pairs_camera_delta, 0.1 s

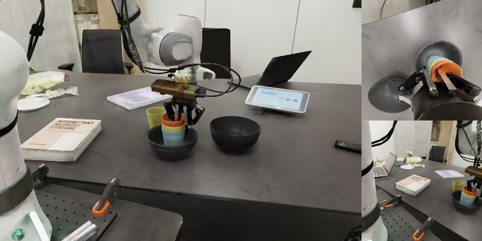R 7 30 872, -3 91 41, -90 -21 39, 29. Camera 459, 0 -92 -40

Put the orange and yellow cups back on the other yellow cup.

position x=-1 y=-7 z=-9 rotation rx=+1.3 ry=-1.1 rz=+2.4 grip=-1
